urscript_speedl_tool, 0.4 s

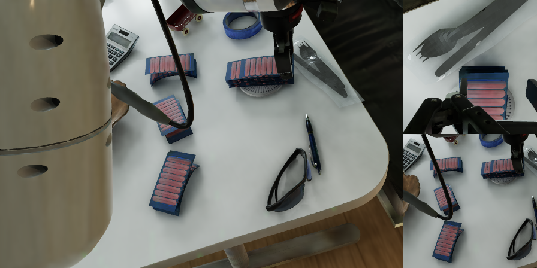R 9 662 641, 0 100 -2, -14 -2 -99, 68. Camera 717, -21 78 59, 97 25 0

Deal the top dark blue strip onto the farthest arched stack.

speedl(in_tool([0.000, -0.002, 0.001, 0.00, 0.00, 0.00]), a=5)
rq_move(59)
